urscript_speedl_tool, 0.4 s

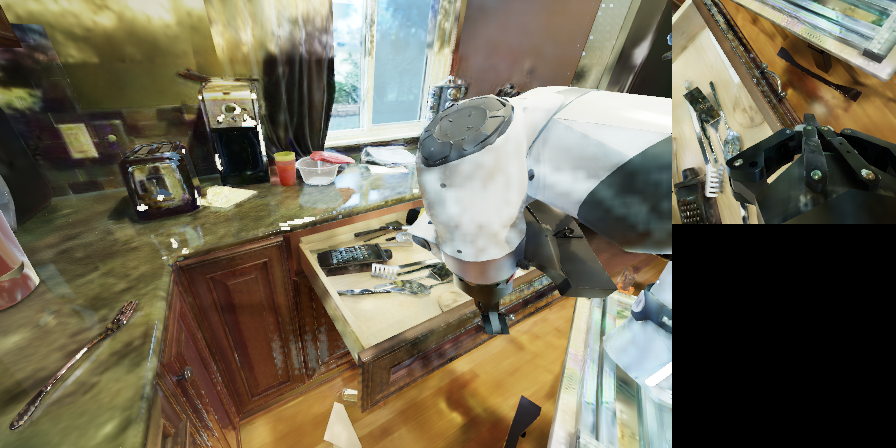R 241 331 292, 42 88 23, -14 32 -94, 0. Camera 336, -1 48 88, 100 3 0

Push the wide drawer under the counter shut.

speedl(in_tool([0.001, -0.001, 0.000, -0.01, 0.00, 0.01]), a=5)
rq_move(255)
